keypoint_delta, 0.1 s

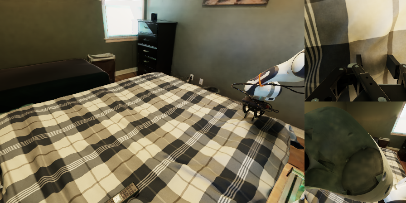R 744 632 870, 0 100 -3, -63 2 78, 43. Camera 713, 2 52 86, 100 -5 0

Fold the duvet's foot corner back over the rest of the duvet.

R501536505501501507501498507
